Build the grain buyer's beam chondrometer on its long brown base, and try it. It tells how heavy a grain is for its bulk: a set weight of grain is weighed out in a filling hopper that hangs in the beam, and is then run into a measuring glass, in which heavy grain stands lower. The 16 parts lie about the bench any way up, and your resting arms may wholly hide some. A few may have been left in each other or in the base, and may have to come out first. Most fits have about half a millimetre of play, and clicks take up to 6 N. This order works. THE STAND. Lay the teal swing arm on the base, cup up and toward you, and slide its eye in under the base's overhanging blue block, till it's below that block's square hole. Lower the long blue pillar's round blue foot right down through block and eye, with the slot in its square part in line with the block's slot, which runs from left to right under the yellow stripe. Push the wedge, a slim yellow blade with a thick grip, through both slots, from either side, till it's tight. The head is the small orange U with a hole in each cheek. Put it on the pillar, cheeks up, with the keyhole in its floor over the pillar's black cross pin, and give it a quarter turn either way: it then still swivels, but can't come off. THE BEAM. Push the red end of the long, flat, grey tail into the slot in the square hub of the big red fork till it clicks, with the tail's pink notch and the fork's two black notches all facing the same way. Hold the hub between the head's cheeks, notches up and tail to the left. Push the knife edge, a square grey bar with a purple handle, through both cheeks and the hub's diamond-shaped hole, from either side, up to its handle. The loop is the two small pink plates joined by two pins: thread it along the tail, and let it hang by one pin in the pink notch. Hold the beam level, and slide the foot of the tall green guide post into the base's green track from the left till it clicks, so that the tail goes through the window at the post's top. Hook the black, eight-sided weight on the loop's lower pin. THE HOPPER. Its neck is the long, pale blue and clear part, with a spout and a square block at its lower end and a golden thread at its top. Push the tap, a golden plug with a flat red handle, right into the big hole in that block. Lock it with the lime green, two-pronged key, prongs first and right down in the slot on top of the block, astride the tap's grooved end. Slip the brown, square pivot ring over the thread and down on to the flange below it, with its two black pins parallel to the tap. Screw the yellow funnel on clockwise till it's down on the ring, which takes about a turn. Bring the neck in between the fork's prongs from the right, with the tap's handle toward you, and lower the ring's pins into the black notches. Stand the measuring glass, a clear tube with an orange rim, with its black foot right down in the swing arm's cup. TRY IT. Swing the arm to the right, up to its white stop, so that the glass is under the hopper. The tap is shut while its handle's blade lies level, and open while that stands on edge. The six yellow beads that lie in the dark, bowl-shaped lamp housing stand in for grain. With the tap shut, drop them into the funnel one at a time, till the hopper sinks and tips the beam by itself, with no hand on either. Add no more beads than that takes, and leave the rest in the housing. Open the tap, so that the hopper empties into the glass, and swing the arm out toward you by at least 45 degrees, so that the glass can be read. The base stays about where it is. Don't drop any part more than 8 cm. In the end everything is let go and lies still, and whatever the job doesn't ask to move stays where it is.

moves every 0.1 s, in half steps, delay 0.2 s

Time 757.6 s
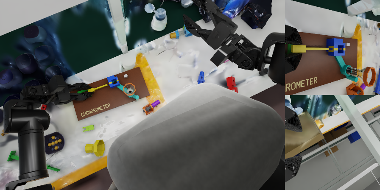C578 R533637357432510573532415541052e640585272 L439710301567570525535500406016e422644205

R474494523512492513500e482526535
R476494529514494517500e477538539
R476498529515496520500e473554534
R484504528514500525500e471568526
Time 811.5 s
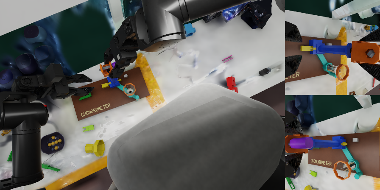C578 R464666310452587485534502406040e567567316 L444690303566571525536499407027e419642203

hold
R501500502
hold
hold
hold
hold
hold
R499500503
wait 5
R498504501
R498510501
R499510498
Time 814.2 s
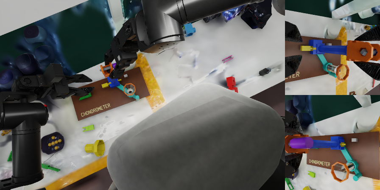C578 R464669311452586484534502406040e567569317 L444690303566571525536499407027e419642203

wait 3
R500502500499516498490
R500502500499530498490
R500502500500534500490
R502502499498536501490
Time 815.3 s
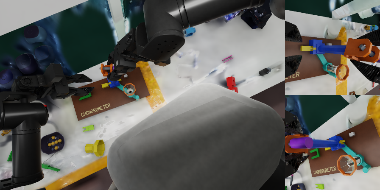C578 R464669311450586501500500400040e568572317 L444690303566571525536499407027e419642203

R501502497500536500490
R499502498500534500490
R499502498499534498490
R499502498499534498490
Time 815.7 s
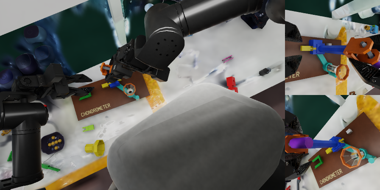C578 R464669311452586514473501404040e568576318 L444690303566571525536499407027e419642203

R499502498500534500490
R501502497500536500490
R501502497500536500490
R499502498498534501490
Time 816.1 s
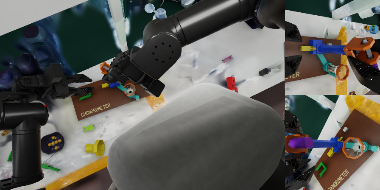C578 R464669311457586527448501414040e566580318 L444690303566571525536499407027e419642203

R499502498498520501490
hold
hold
hold
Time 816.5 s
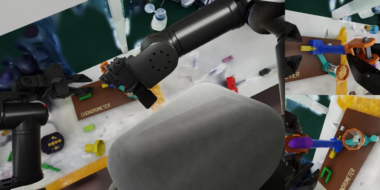C578 R464669311463586534433500426040e564585317 L444690303566571525536499407027e419642203

R499502498500500500514
R499502498500500500512
R499500498500500500510
hold
hold
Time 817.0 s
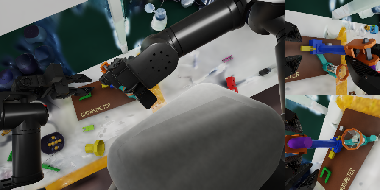C578 R465670311463587534433500426048e564585317 L444690303566571525536499407027e419642203

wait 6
R512474490
R523448480
R543442484497502503500
R561448489493504504500
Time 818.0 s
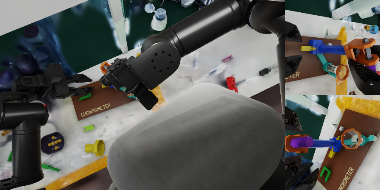C578 R466667310463587534433501426051e566584317 L444690303566571525536499407027e419642203

R573466498491508505500
R570476501492508507500
R570482503489508506500
R544488501492504502500
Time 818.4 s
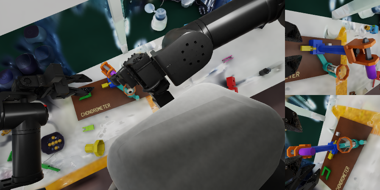C578 R478657308462587531430495429051e580580317 L444690303566571525536499407027e419642203

R543490503493506504500
R561488499491506505500
R573486504489508506500
R543490503493506504500
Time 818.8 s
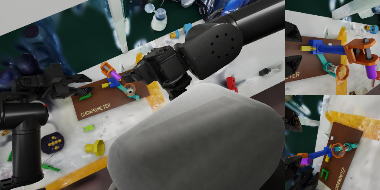C578 R490655308460588527427488432051e595580314 L444690303566571525536499407027e419642203

R545494502495506504500
R561496499491506505500
R573496504489510506500
R545496504493506504500
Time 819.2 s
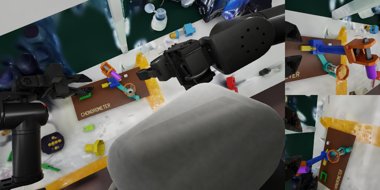C578 R501653308459588524425482436051e609579307 L444690303566571525536499407027e419642203

R545500502493506504500
R561500501491508505500
R575500503489510506500
R547500502492506502500
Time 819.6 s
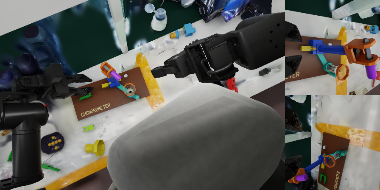C578 R512652309457588521423476441051e622580298 L444690303566571525536499407027e419642203

R545500504494506502500
R561500501491506505500
R574500508490510507500
R547500508493508504500
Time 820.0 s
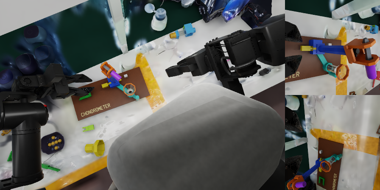C578 R524653309455588517422471445051e633581286 L444690303566571525536499407027e419642203

R547500508494508502500
R560498504491508505500
R572498508490512507500
R547500508495508504500
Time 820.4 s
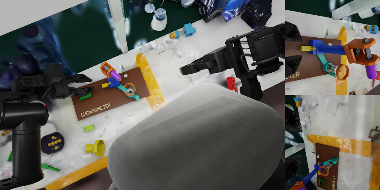C578 R535653309453587514420465451051e640582274 L444690303566571525536499407027e419642203

R547500508495506504500
R561500501491506505500
R577500511491512505500
R547498508493508504500
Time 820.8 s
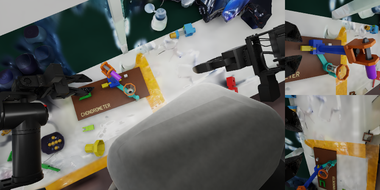C578 R546652309450586511420459457051e644583263 L444690303566571525536499407027e419642203

R547500508493508504500
R562500503491508505500
R576500509491512505500
R547498508495508504500
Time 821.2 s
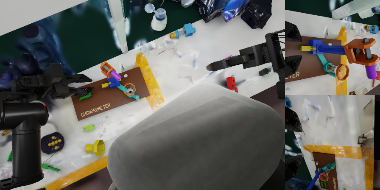C578 R558652310448585508419454464051e646584255 L444690303566571525536499407027e419642203

R547500508494506502500
R561502501491506505500
R576504509489512506500
R546502506493508504500
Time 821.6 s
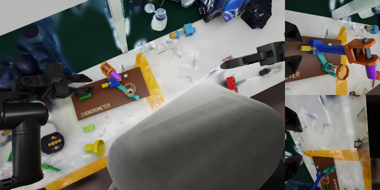C578 R569652311446584506419450470051e646584250 L444690303566571525536499407027e419642203

R542512506495506504500
R557524501491506505500
R562526503490510503500e501496491
R551536503493508504500e500494494
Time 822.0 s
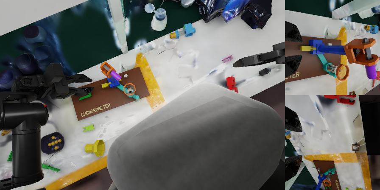C578 R580654311443582504419446476051e646585248 L444690303566571525536499407027e419642203

R550550499492506502500
R547556497490508503500
R542556499493506504500
R540560500492506502500
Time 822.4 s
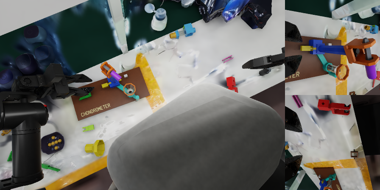C578 R591662312441581503420442483051e646586247 L444690303566571525536499407027e419642203

R537562499492506502500e499486515
R524540497e500480513
R531544486492502501500
R537552497494504502500
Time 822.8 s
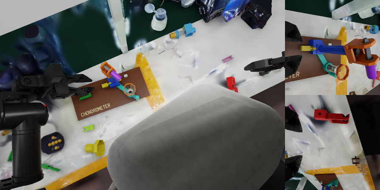C578 R598673313439579502421440489051e646587249 L444690303566571525536499407027e419642203

R544566494492504501500
R527542493494502502500
R527542491492504502500
R532548496492504502500
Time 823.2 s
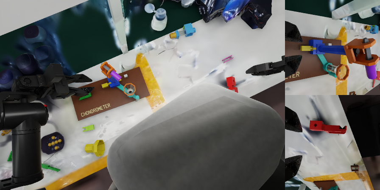C578 R605683313438578501422438492051e646586254 L444690303566571525536499407027e419642203

R537554492492504501500
R529544493494504500500
R520528489
R506522492
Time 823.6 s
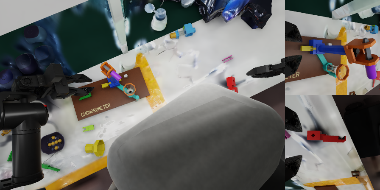C578 R610691314436577500423436496051e645586259 L444690303566571525536499407027e419642203

R496524495
R496524493
R498520492
R498518494
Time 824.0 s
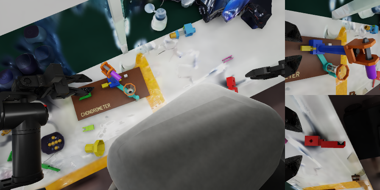C578 R611696314437577500423437497051e644587262 L444690303566571525536499407027e419642203

R498514494496502501500
R500514494
R500514494
R500512494
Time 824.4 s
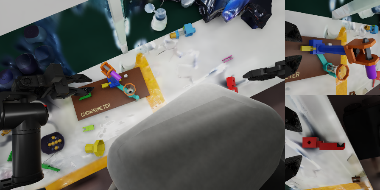C578 R610699314436577499423436498051e643587264 L444690303566571525536499407027e419642203

R500510494
R501506496
R501502496
R501502497
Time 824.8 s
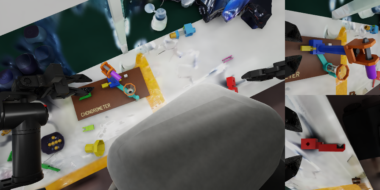C578 R610701313436577499423436498051e643587266 L444690303566571525536499407027e419642203

hold
R503502495
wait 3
R485518499500500500487
R472532496500500500487
R474528491497498499490
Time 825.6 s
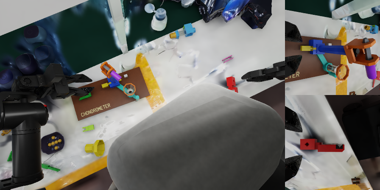C578 R609702313436577499423436499049e642587267 L444690303566571525536499407027e419642203

R480524492
R480522498
R482520495
R488514495
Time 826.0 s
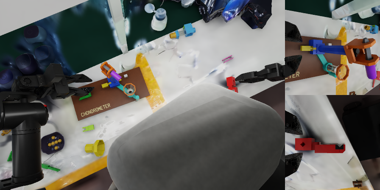C578 R605707313436577499423436499039e641588270 L444690303566571525536499407027e419642203

R491512497
R491512499
R491510499
R493510498
